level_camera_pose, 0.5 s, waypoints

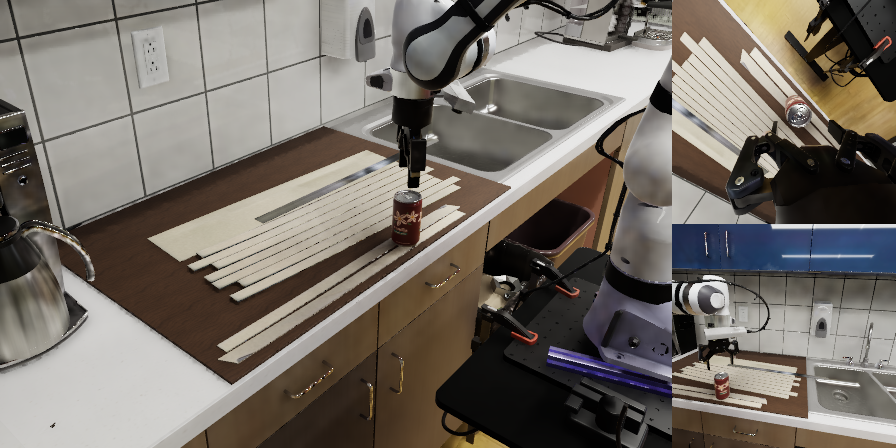R 139 541 1126, 0 100 0, 10 0 -100, 86. Camera 881, 0 50 87, 100 0 0
R535635531500600500510500400086

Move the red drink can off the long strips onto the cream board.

R535654532501600501510501400086
